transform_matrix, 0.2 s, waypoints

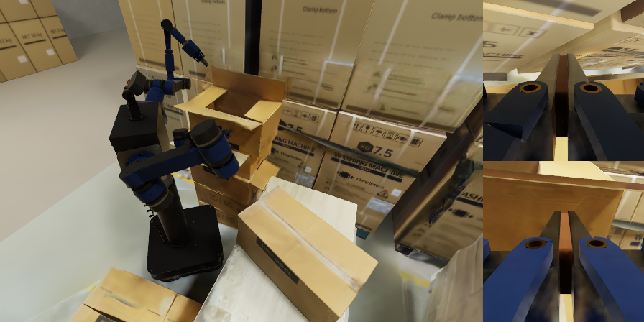R 376 13 499, 74 64 -21, 67 -73 13, 0. L 341 685 636, 66 -5 -75, 55 -64 54, 0. Camera 195 -957 1150, 18 73 -66, 97 -24 0
right matrix: 0.067 0.674 0.736 0.376 0.235 -0.728 0.644 0.013 0.970 0.130 -0.207 0.499; gripper: 0.000
left matrix: 0.503 0.554 0.664 0.341 0.769 -0.637 -0.051 0.685 0.394 0.536 -0.746 0.636; gripper: 0.000

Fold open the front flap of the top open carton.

right matrix: 0.040 0.668 0.743 0.383 0.236 -0.729 0.642 0.021 0.971 0.150 -0.187 0.498
left matrix: 0.516 0.570 0.639 0.346 0.765 -0.642 -0.045 0.685 0.385 0.513 -0.768 0.635
